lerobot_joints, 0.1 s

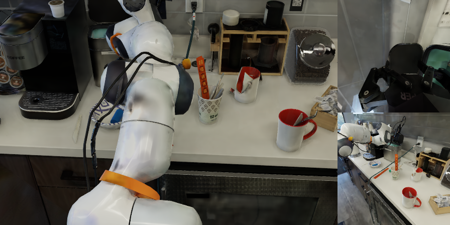R joints -2 56 18 -52 -35 171 -71, 963 164 283, 89 16 -43, -42 -7 -90, 88. Camera -465 -130 901, 78 10 -62, 11 -99 -2
{"j1.pos": -1.6, "j2.pos": 55.7, "j3.pos": 18.2, "j4.pos": -52.0, "j5.pos": -34.9, "j6.pos": 171.3, "j7.pos": -70.9, "grip.pos": 100}

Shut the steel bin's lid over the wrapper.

{"j1.pos": -1.9, "j2.pos": 45.3, "j3.pos": 12.8, "j4.pos": -68.2, "j5.pos": -37.8, "j6.pos": 177.1, "j7.pos": -63.0, "grip.pos": 100}
